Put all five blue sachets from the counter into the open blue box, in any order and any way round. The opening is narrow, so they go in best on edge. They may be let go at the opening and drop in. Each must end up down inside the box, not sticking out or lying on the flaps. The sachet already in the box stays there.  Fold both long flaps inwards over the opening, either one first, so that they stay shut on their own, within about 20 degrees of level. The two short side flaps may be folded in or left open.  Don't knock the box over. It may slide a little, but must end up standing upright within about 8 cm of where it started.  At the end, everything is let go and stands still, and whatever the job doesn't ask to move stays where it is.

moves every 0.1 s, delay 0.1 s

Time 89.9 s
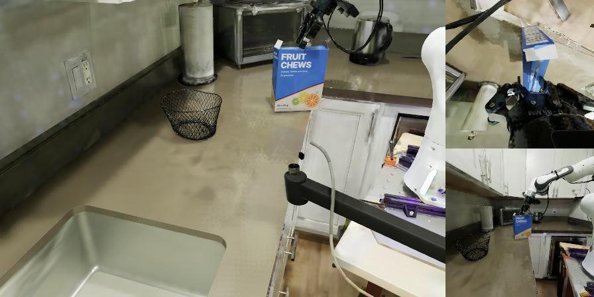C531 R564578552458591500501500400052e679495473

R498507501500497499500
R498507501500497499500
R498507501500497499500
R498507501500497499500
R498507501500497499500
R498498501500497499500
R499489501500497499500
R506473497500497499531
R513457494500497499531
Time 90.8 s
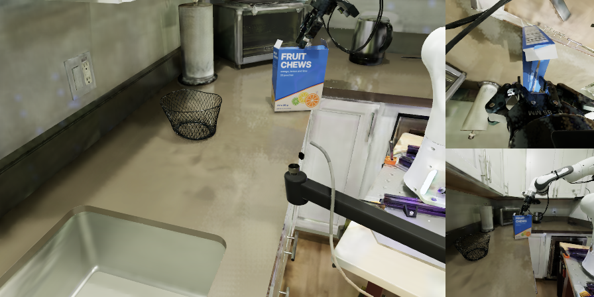C531 R564577552458591500501501400054e679494472

R520452491499497499533
R524454490499498499524
R521465489498497500516
R517474489498497501507
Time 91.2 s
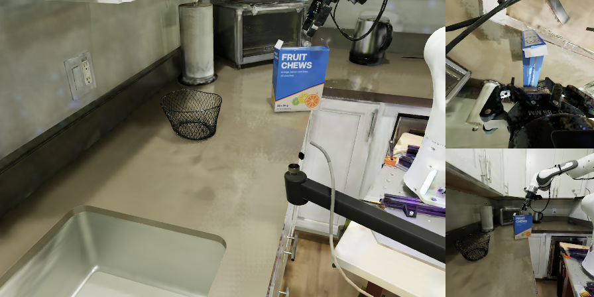C531 R570567551461592502500502400088e681493467

R510482490497496502500
R504486490497496502500
R501489491497496502500
R499489491498496502500
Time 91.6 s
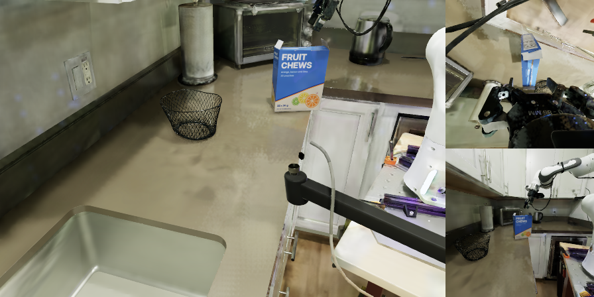C531 R573565550461592502500502400087e683493464

R499490491498496502500
R499490492498496502500
R501491494498497501500
R502493497
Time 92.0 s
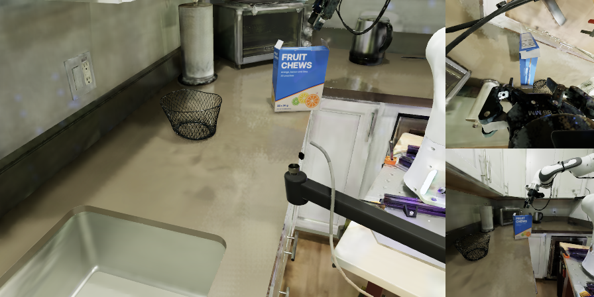C531 R572564549460592500502501400087e684493464

R501495500
R500497501
R500499502
hold
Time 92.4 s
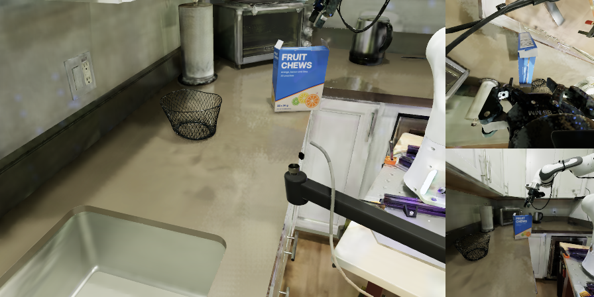C531 R573562548459591499503500400087e684494464

hold
hold
hold
hold
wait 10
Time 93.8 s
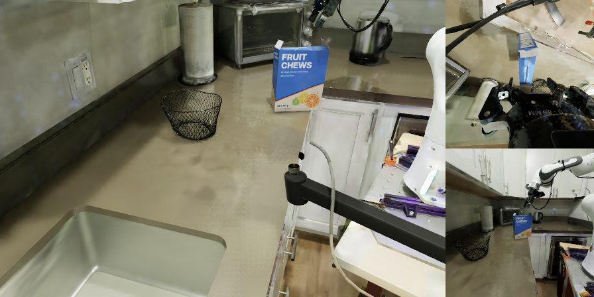C531 R573562548460591499503500400087e684493464

hold
hold
hold
hold
